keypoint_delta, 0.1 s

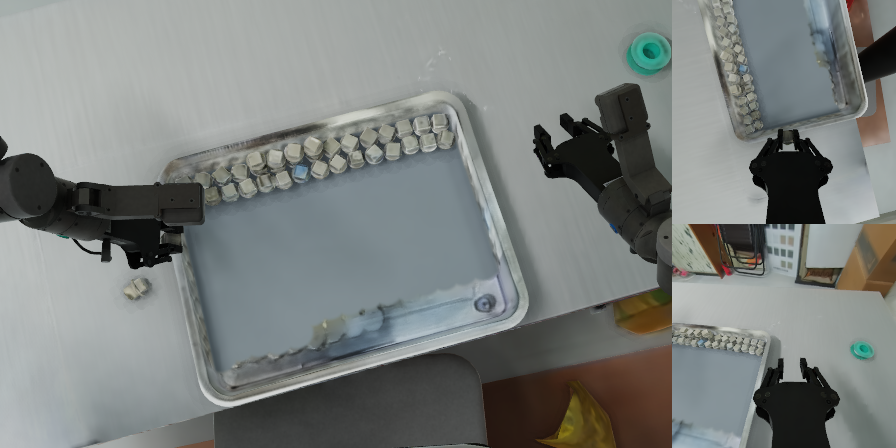R 270 983 345, -33 57 75, 92 1 40, 29. L -199 1008 210, 46 89 0, 1 0 -100, 18. Camera 1134, 0 98 22, 100 0 0

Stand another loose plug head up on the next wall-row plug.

R500500500504500502496500499 L497513518527485532524484496
